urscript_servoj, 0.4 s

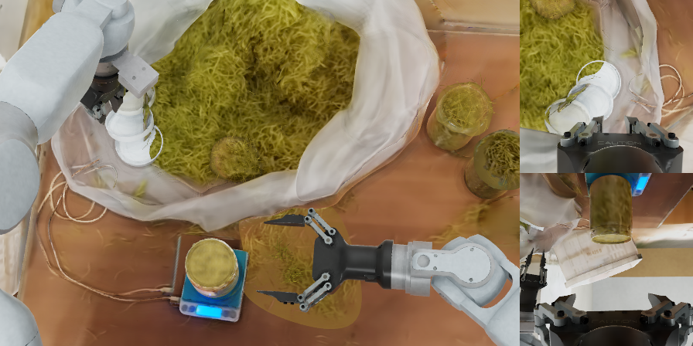R joints -141 -14 91 122 -109 -11 39, 316 -10 232, 0 98 -21, -100 0 0, 101. L joints 113 77 -45 -69 -51 -17 64, 556 278 116, -9 15 -98, -83 53 16, 31. Camera 133 -27 1250, 29 3 -96, 10 -100 0
servoj([-2.4593, -0.2478, 1.5892, 2.1358, -1.9060, -0.1874, 0.6809]) # right
rq_move(1) # right
servoj([1.9801, 1.3401, -0.7866, -1.2069, -0.8834, -0.2926, 1.1089]) # left
rq_move(176) # left

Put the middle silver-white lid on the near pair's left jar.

servoj([1.9130, 1.3033, -0.8299, -1.4369, -0.5797, -0.2624, 0.9091]) # left
rq_move(179) # left
